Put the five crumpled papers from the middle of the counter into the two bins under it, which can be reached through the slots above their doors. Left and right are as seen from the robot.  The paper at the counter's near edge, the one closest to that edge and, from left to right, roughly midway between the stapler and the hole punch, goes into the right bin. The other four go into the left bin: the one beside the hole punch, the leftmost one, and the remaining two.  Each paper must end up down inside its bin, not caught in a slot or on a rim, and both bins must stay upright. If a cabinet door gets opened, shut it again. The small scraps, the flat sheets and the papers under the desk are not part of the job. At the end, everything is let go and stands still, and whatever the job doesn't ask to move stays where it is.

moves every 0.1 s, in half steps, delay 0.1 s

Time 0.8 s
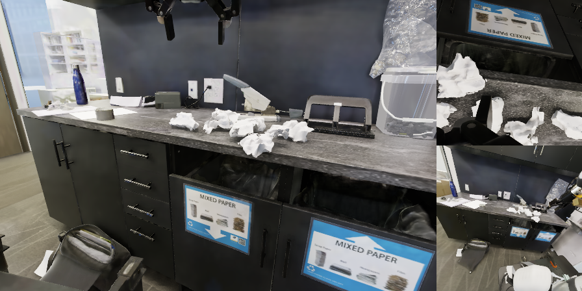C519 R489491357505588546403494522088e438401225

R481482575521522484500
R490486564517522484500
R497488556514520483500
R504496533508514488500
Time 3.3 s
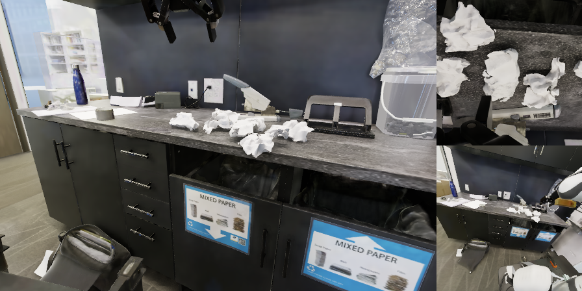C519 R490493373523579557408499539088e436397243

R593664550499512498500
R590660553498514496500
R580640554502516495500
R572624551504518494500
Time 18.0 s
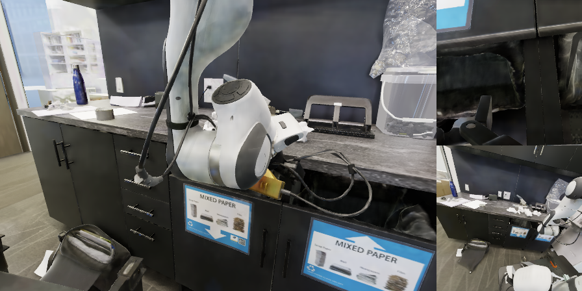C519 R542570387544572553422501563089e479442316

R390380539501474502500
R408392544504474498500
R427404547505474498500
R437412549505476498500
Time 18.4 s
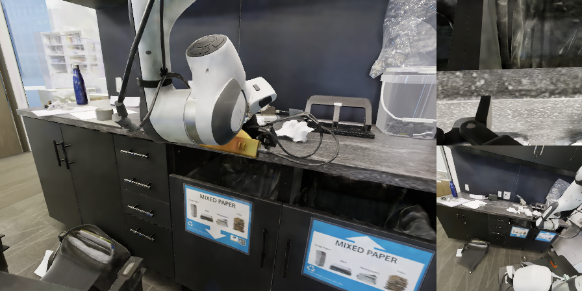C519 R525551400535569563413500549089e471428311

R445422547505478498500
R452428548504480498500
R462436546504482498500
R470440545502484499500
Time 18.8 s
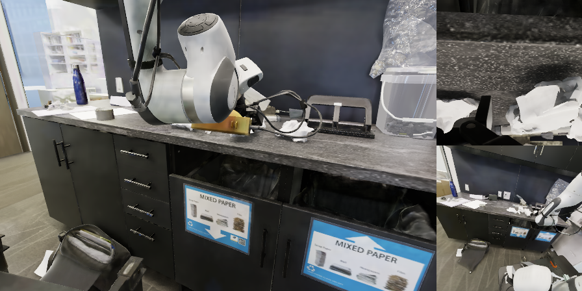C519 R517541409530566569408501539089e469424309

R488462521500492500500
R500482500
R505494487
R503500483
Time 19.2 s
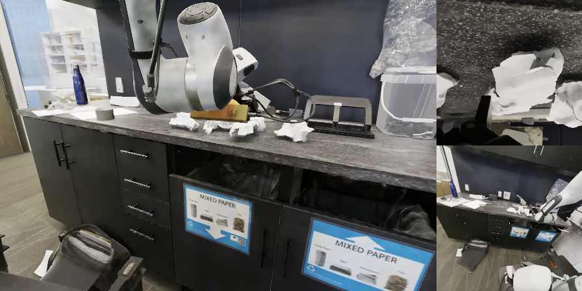C519 R514536414527565572406501534089e468422307

R501498484
R501498484
R500498485
R500498485
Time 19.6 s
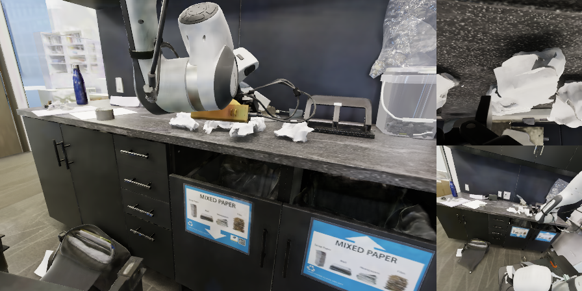C519 R515536414527565571406502534089e468422307

R500498485
R499496487
R496496491
R495496494
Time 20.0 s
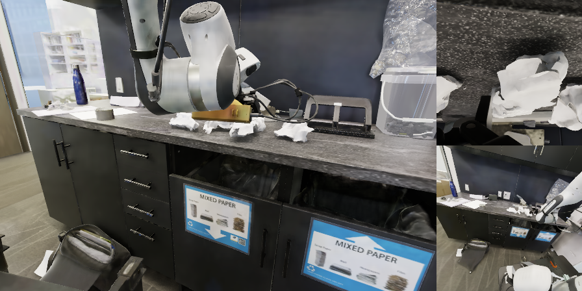C519 R515536413527565571406502534089e469422307

R496496495
hold
hold
hold
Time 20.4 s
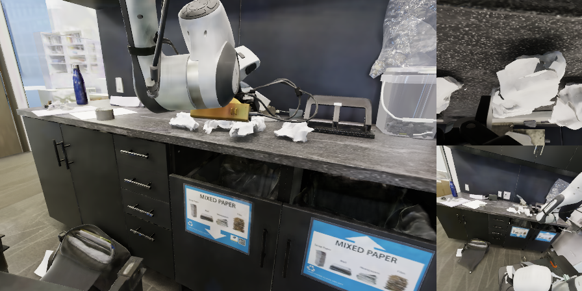C519 R515536412526566571406501534089e468421306

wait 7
R512526536504500498500
R523552569510500498500
R532574595510500498500
R538590612510500498500
R535580601510500498500
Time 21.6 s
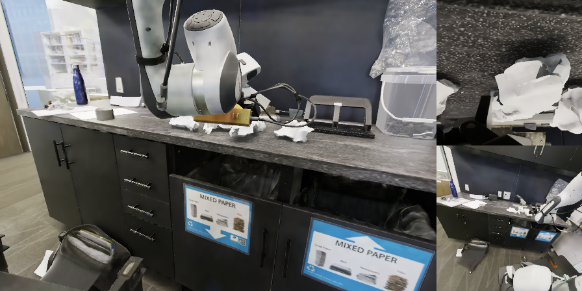C519 R517540417526565571406501534089e470426310

R530566585508502498500
R525546565505502498500
R521532552
R513516534
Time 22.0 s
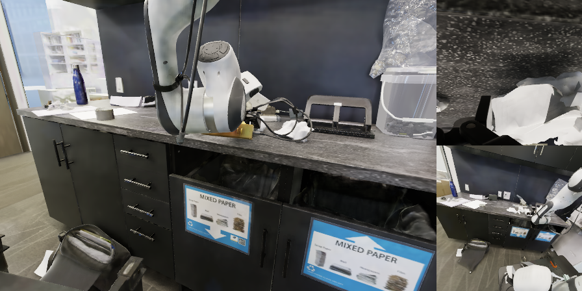C519 R520549427526564573406500533089e474437317

R506506517
R502504510
R502504508
R502504508502502499460
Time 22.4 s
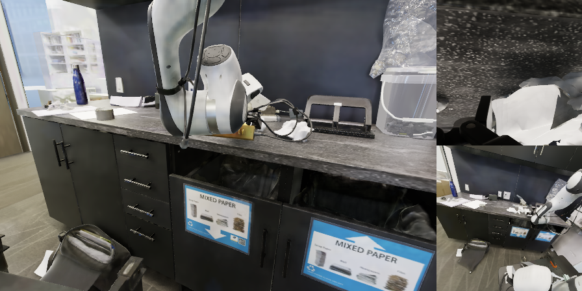C519 R521550428526563573406501533089e474439318

R502504508502502499460
R502504508502502499460
R502504508502502499460
R503504507502502499460
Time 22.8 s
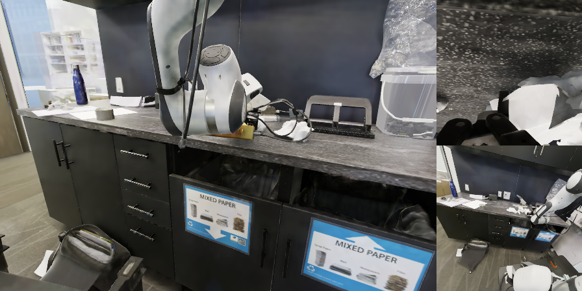C519 R520550429526563573406500534058e474439318

R504504505502500499460
R505504502501500497460
R504502498501500497460
R500488491501500497460
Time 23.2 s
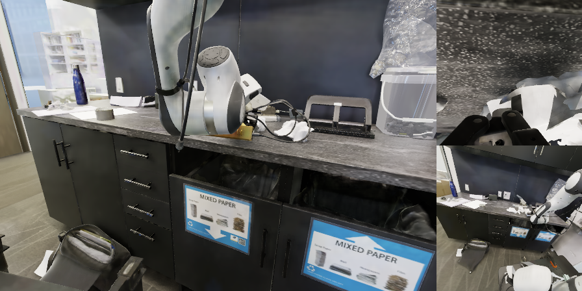C519 R521550430527563573406500535046e474440318

R498472486
R494454477
R490438469
R488434464
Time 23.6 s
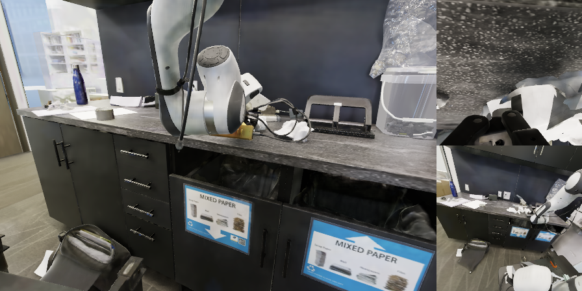C519 R521548430527562574406500535046e474439318

R487438462
R486454465
R488470468
R489482472
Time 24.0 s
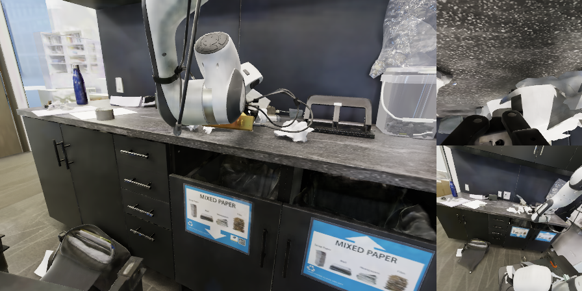C519 R521542429528561574406500535046e472435316

R490486474
R491488476
R492486477
R492486482
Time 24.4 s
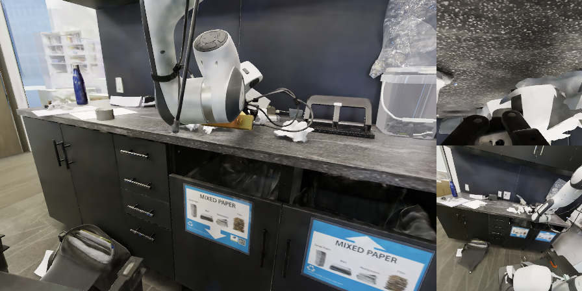C519 R520541427528561574406500535046e472433315

R493488485
R496494491
R498500496
R500504500
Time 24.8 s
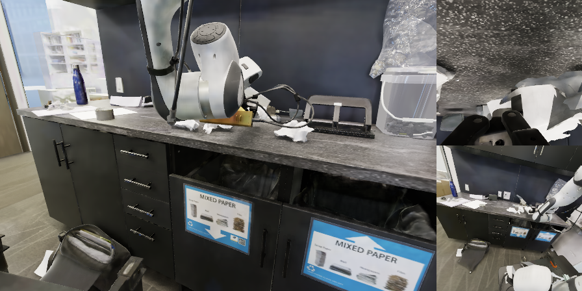C519 R519539425528562574406500535046e471430313

R501506502
R502504504
R502504504
R502502505
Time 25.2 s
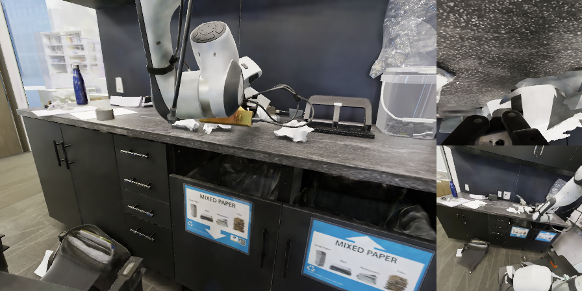C519 R519539425527562573406501535046e471430313

R502502505
R502502505
R502502505
R502502505
R484494465499500503490
R464486426
R429472370496500506490
R400456324494500505490
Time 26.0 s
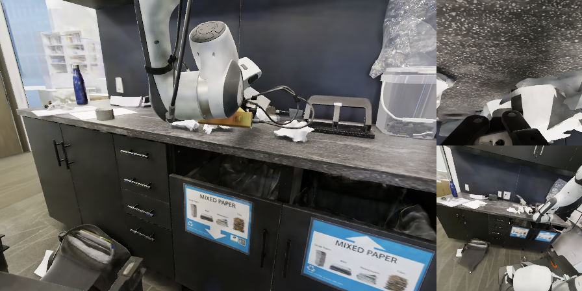C519 R518540421527563573406501534046e470428311

R382448303493498503490
R373444299490494502490
R369450305489492501490
R370456313489490501490
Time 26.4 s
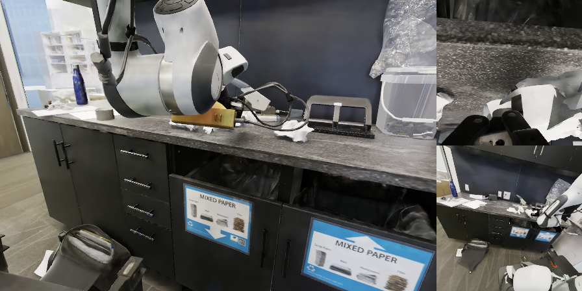C519 R503537398523567571405499532046e464415301

R371468324488488499490
R373480334487486500490
R379510355483488501490
R386536372481488502490
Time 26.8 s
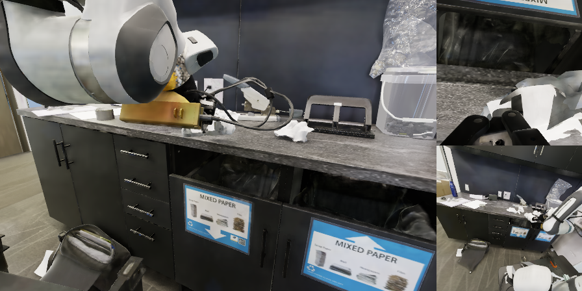C519 R485535375517573566403499526046e456405289

R411584420477494504490
R435624464474500505490
R477654537477506506490
R507678593481512506490
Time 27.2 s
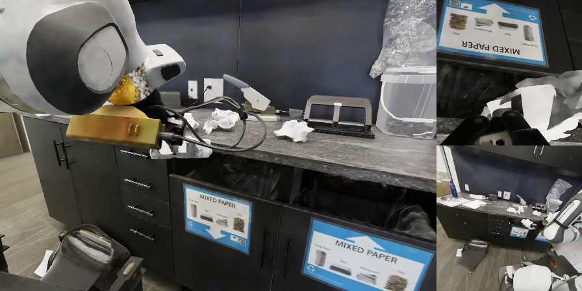C519 R470546363512581558403498522046e453406291

R543664643493518503490
R560648670503522503490
R564620673512522501490
R562596665516522501490
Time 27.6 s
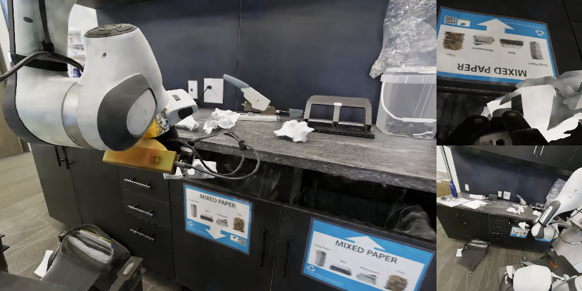C519 R475566380513584553404497528046e458421311

R557580654520520500490
R555570644523518498490
R554568642527516496490
R556568642530514493490
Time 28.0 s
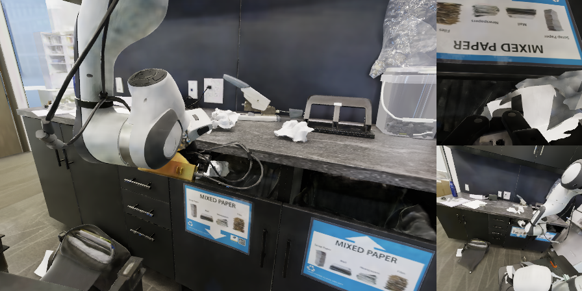C519 R484576401517579558406495534046e462438322

R558570641535512490490
R560572640539510489490
R556568628539508489490
R556562617539506489490
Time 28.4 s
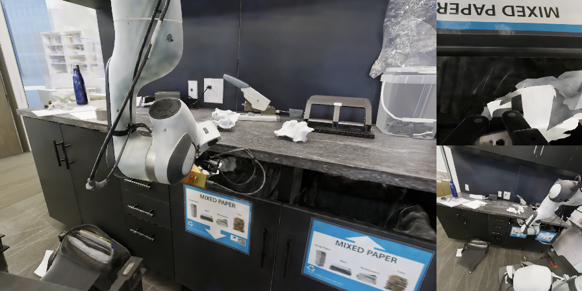C519 R492584420521571567407494535046e464456329

R552550599534504489490
R546538587530502489490
R541528576526500490490
R534520570524498489490
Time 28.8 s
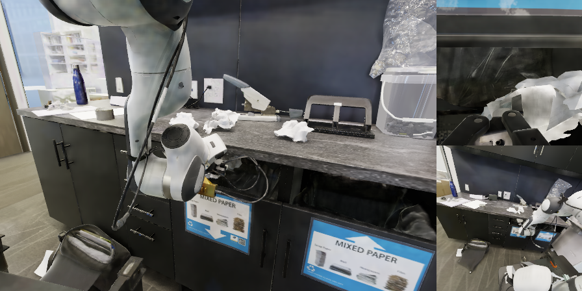C519 R498592433524561575407494535046e465475332

R531516563522496490490
R528514556520496491490
R523514546516496493490
R520514539512498492490
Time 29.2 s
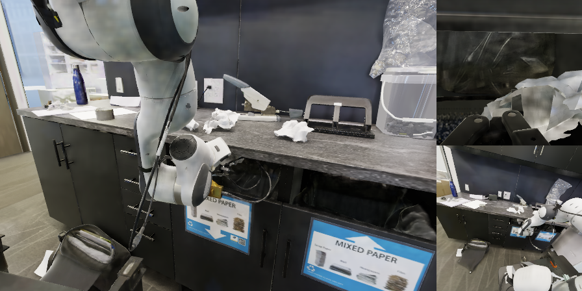C519 R503594442525554581406496532046e466487331

R513512525509500496490
R504508514
R501506506
R499504503
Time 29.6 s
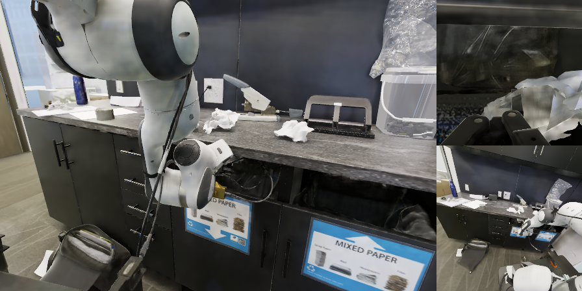C519 R504594445526551582405496532046e467491330

R499504503502500499526
R498504501502500499526
R498504501502500499526
R497506499502500499518
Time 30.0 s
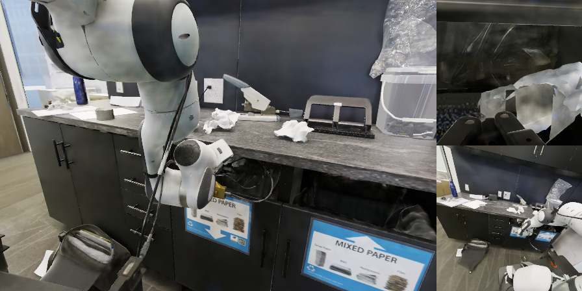C519 R504594445526551582405496532064e466492330

R497506499502500499508
R498504501
hold
hold
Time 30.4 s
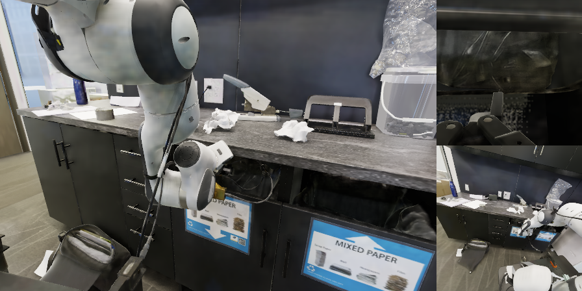C519 R504595445526551582405496532072e466493330

hold
hold
hold
hold
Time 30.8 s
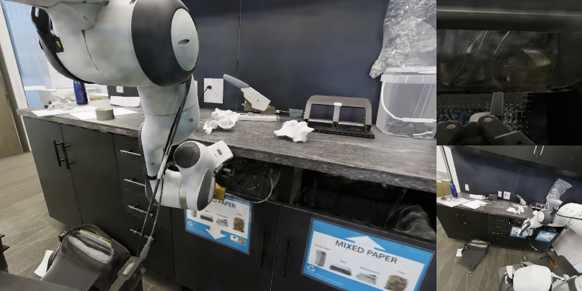C519 R504595446526551582405496532072e466493330

hold
hold
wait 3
R481500467493502503500
R463500438486502504500
